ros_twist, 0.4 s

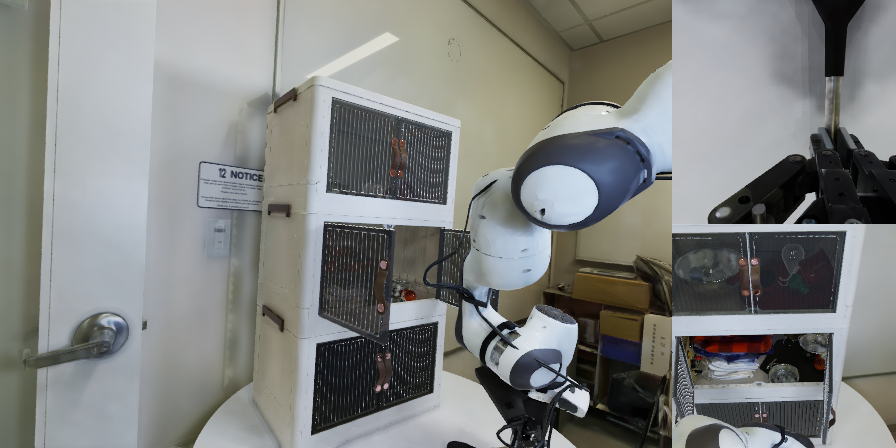R 481 -209 45, 20 -16 -97, 84 -49 26, 9. Camera 143 555 536, 82 -57 -3, -57 -82 6

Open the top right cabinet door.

twist: {linear: {x: -0.001, y: 0.000, z: 0.000}, angular: {x: 0.00, y: -0.01, z: 0.01}}
gripper: {position: 0.025}
